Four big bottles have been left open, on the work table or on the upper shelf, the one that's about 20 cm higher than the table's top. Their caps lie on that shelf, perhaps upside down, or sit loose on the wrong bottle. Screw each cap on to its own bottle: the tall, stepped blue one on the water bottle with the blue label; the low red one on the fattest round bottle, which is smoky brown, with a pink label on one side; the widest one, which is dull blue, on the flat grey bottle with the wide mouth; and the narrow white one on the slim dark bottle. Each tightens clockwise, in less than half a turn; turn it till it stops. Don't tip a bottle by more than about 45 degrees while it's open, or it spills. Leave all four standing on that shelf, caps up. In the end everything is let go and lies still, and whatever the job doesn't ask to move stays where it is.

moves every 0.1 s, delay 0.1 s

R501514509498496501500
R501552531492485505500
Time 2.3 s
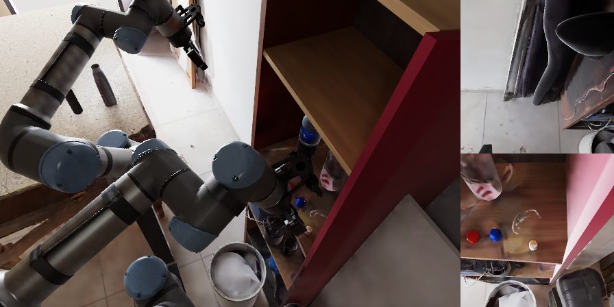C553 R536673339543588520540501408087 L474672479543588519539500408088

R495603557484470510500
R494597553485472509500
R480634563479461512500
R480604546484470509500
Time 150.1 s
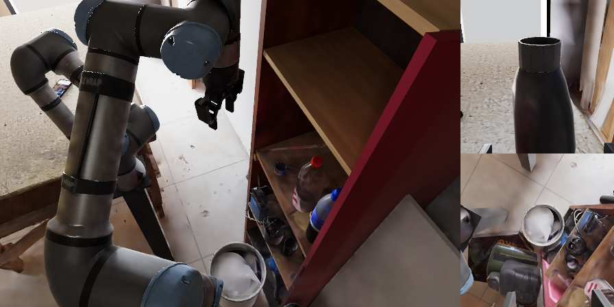C553 R494637379500600501559500581064 L341759553473526593596500528088

L493499524
L493499524
L493499525
L494499521
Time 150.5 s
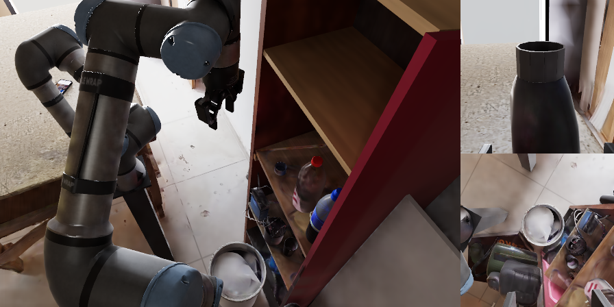C553 R494637379500600501559500581064 L339759558473526593596500528088

L494499521
L494499521
L494498523
L494498523
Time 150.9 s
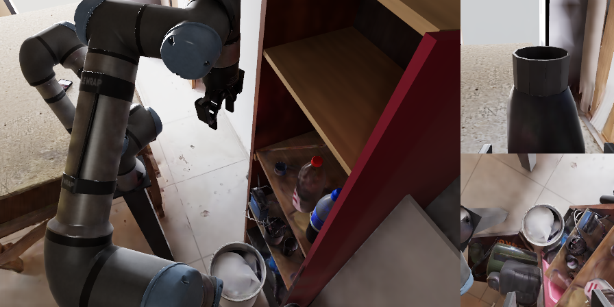C553 R494637379500600501559500581064 L337759563473526593596500528088

L495498518500501500460
L497498512500501500460
L498499507500501500460
L499499504
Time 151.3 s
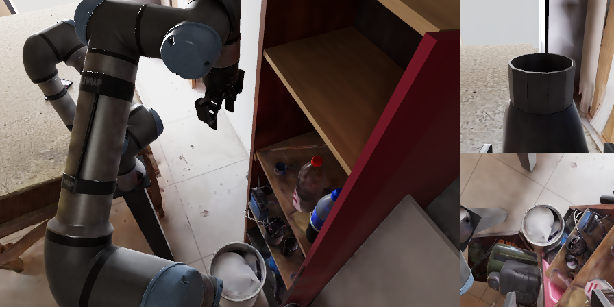C553 R494637379500600501559500581064 L336759567473526593596500528071

L499499502500500500460
L500499502500500500460
L500499501500500500460
L500499501500500500460
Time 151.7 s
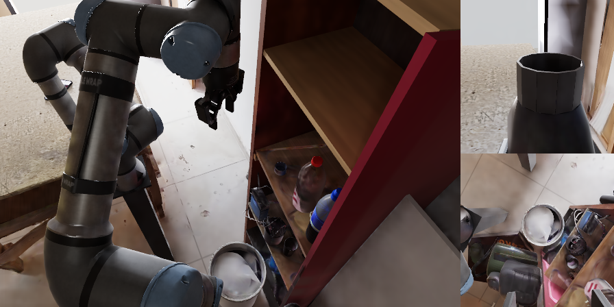C553 R494637379500600501559500581064 L336759567474526593596500527061

hold
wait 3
L500492499
L500484499
L501466496
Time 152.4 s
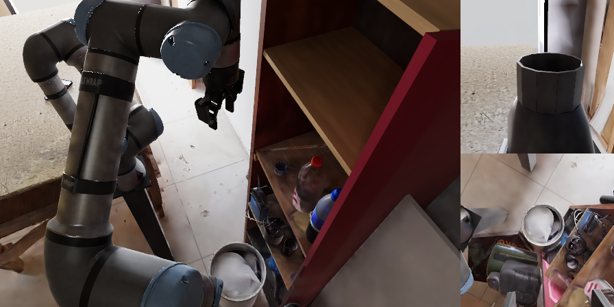C553 R494637379500600501559500581064 L336758567474526593596500527061

L502450494
L503435489
L504424485
L505420483
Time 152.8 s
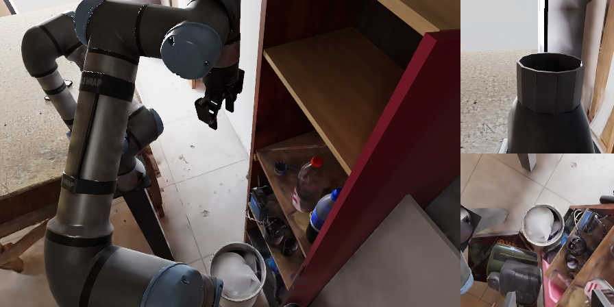C553 R494637379500600501559500581064 L337743566474526593596500527061

L505420481
L505432483
L504445486
L503463490
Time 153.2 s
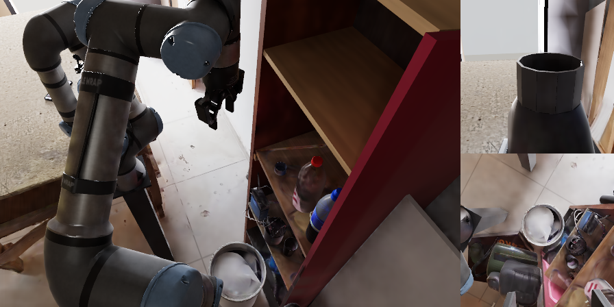C553 R494637379500600501559500581064 L338727562474526593596500527061

L502478493
L501489496
L500495498
L500498499
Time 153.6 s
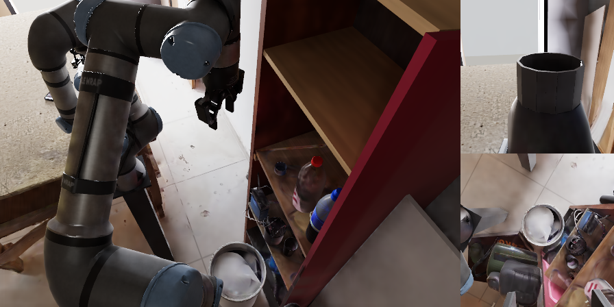C553 R494637379500600501559500581064 L338721561474526593596500527061

hold
hold
hold
hold
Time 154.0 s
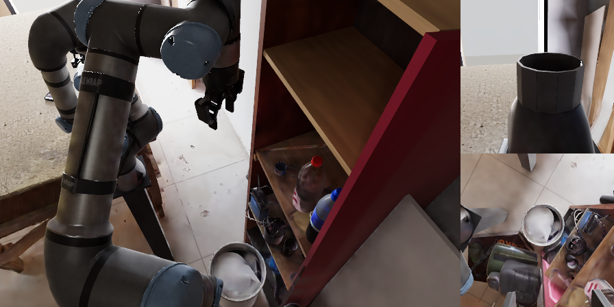C553 R494637379500600501559500581064 L338721561474526593596500527061

hold
L503500501
L512497504500502500490
L527493508499504500490
L546488513499506500490
L566483516499508500490
L587478517499511500490
L606473514499513500490
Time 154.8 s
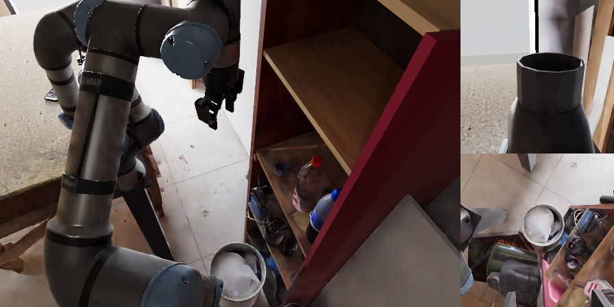C553 R494637379500600501559500581064 L350718564479527594598500522061

L623469509498515500490
L599475504499512500490
L609473496499514500490
L619471486499515500490
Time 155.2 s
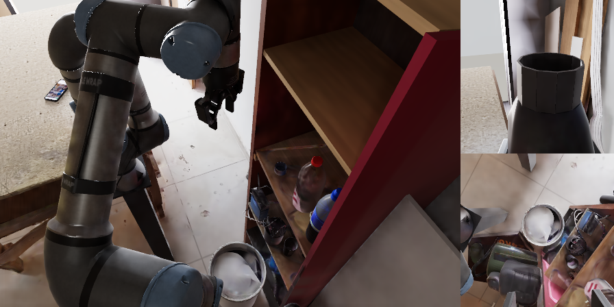C553 R494637379500600501559500581064 L376711566489528595599501511061

L637467473499518500490
L611474475499514500490
L618472462499516500490
L621471448499517500490
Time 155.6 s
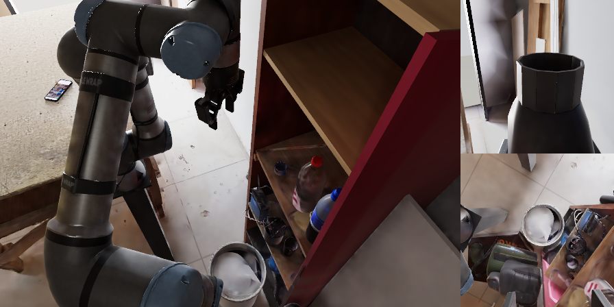C553 R494637379500600501559500581064 L405704562502529596600501498061

L596477455500514500490
L603475441500516500490
L604474426500517500490
L582479438500514500490
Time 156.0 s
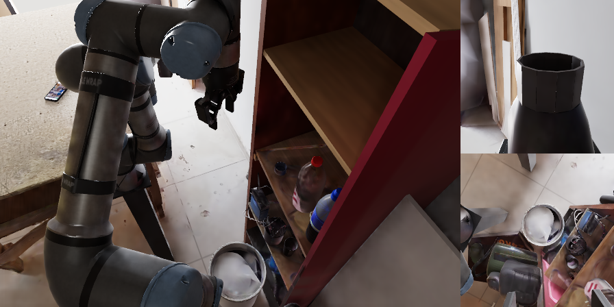C553 R494637379500600501559500581064 L431698550515529595599501485061

L584478424500515500490
L581478412500516499490
L581477398501518499490
L561482416501515499490
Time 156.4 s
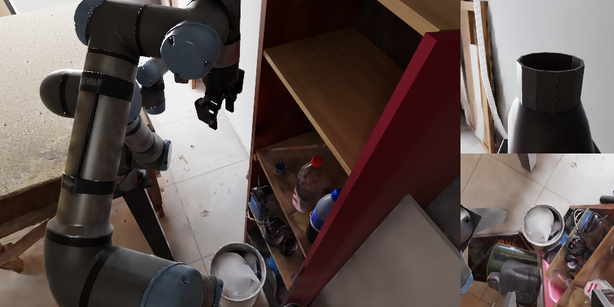C553 R494637379500600501559500581064 L452693531527529592596501472061

L554482411501515499490
L545484409501515499490
L539484403501516499490
L532485402501516499490
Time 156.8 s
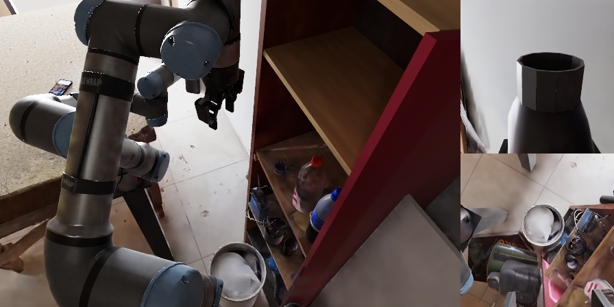C553 R494637379500600501559500581064 L466688509539528588591501459061

L524487406501516499490
L516489416501514499490
L510491429501512499490
L505493443500510499490
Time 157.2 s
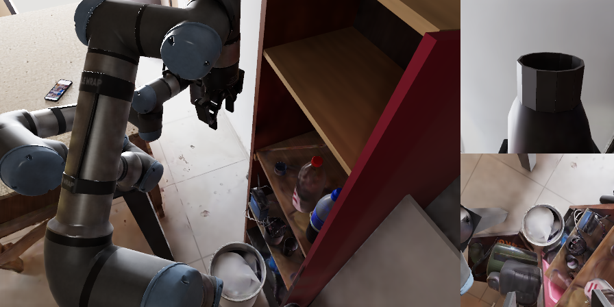C553 R494637379500600501559500581064 L472685487550527582585501448061

L502495459500507499490
L500497474500504499490
L500499485
L500500493
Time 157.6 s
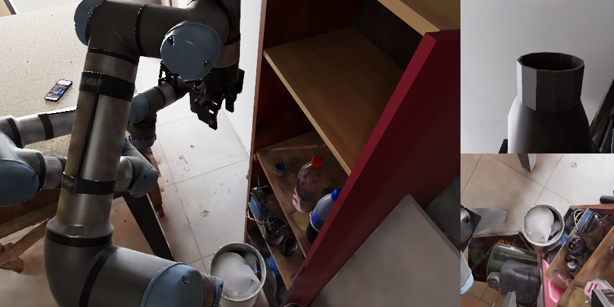C553 R494637379500600501559500581064 L472684478555526580582500443061

L500500496
hold
hold
hold
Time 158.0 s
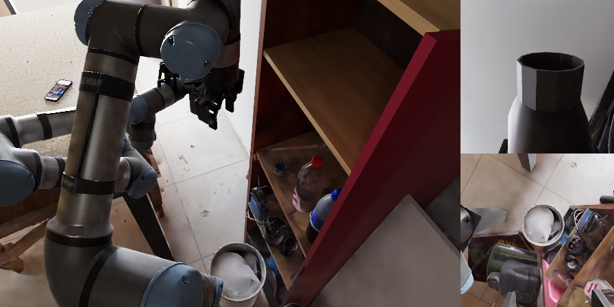C553 R494637379500600501559500581064 L472684477555526580582500443060

hold
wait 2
R501503503
R504511511500496500500
R509524522500491500500
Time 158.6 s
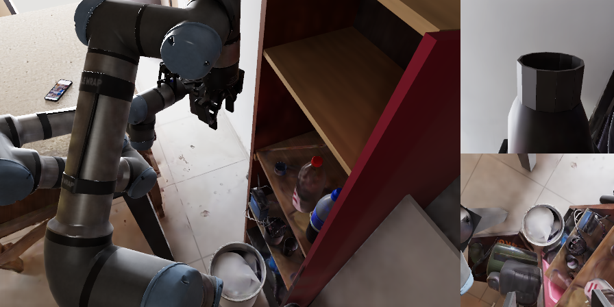C553 R494638379500600501559499581064 L472684477555526580582500443060

R515540535500485499500
R521558546500479499500
R526575555500474499500
R529592559500469500500
